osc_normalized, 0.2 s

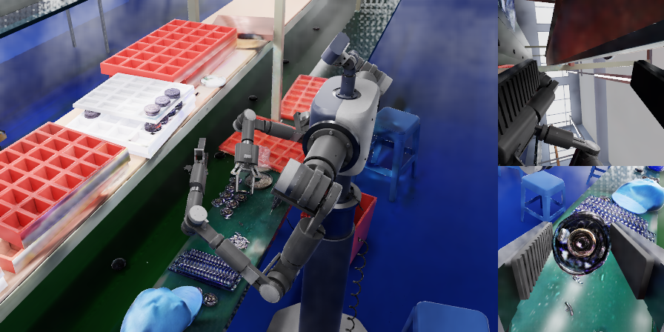R 315 94 168, -29 85 -45, 89 41 20, 47. L 467 100 330, 29 -91 31, -7 30 95, 73. Camera -258 1455 1289, 31 -76 -56, -93 -38 0

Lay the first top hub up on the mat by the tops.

[-0.012, -0.392, -0.513, -0.586, -0.108, 0.126, 0.05, 0.000, 0.000, 0.000, 0.000, 0.000, 0.000, -0.99]
